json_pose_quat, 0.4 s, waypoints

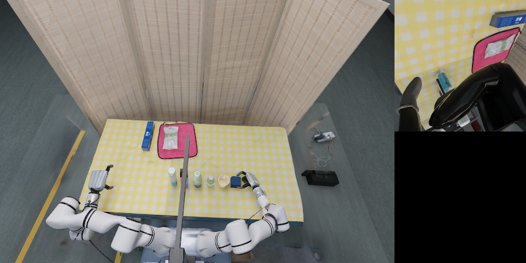R 400 -315 49, 3 87 -50, 100 -3 0, 73, tips -17 84 133, -25 145 137, -30 87 92, -42 91 72, -59 88 68. L 297 436 273, 46 -44 -77, 88 10 47, 100, tips 11 66 139, 22 156 138, 32 82 94, 39 80 74, 53 87 60. Camera -103 -29 1418, 54 1 -84, 6 -100 3
{"right": {"position": [0.400, -0.315, 0.049], "rotation": [0.348, -0.624, -0.601, -0.358], "gripper": 0.073, "thumb": [-0.017, 0.084, 0.133], "index": [-0.025, 0.145, 0.137], "middle": [-0.030, 0.087, 0.092], "ring": [-0.042, 0.091, 0.072], "little": [-0.059, 0.088, 0.068]}, "left": {"position": [0.297, 0.436, 0.273], "rotation": [0.342, 0.669, 0.659, 0.010], "gripper": 0.100, "thumb": [0.011, 0.066, 0.139], "index": [0.022, 0.156, 0.138], "middle": [0.032, 0.082, 0.094], "ring": [0.039, 0.080, 0.074], "little": [0.053, 0.087, 0.060]}}

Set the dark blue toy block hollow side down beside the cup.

{"right": {"position": [0.400, -0.337, 0.064], "rotation": [0.347, -0.625, -0.600, -0.360], "gripper": 0.080, "thumb": [-0.017, 0.085, 0.133], "index": [-0.025, 0.145, 0.138]}, "left": {"rotation": [0.342, 0.669, 0.659, 0.009], "gripper": 0.103, "index": [0.022, 0.155, 0.138], "middle": [0.032, 0.081, 0.094]}}
